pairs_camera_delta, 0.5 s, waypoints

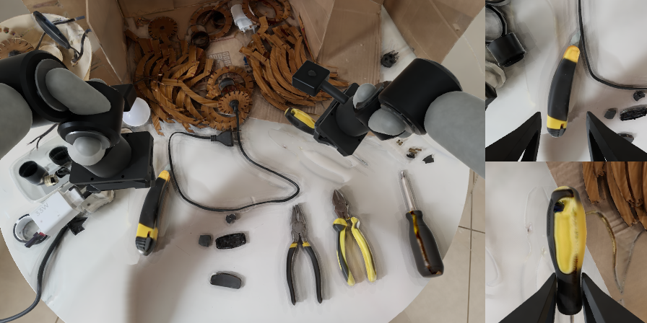R 140 -49 629, -28 18 94, 61 -72 32, 21. L -156 29 542, 13 39 91, 99 -8 -11, 39. Camera 603, -1 -39 -92

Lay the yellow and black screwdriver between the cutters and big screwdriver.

R: position x=+4 y=-6 z=-8 rotation rx=+0.2 ry=+1.2 rz=+0.2 grip=-21 | L: grip=+1
